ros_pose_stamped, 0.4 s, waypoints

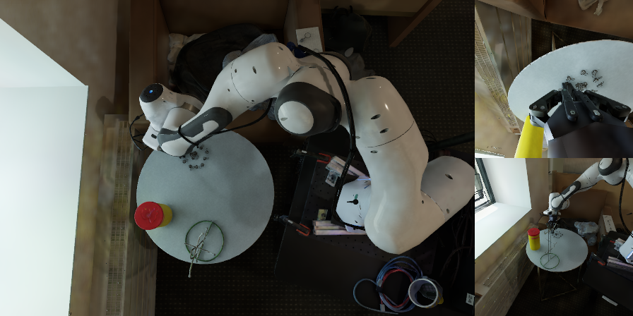R 620 -4 -68, -17 30 -94, -89 -46 1, 11. Camera 370 111 1011, 4 -15 -99, -96 -29 0
pose: {position: {x: 0.6197, y: -0.0043, z: -0.0679}, orientation: {x: -0.839, y: 0.514, z: 0.153, w: 0.087}}
gripper: {position: 0.0115}

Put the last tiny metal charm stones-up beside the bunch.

pose: {position: {x: 0.6202, y: -0.0024, z: -0.0664}, orientation: {x: -0.844, y: 0.506, z: 0.155, w: 0.091}}
gripper: {position: 0.0002}
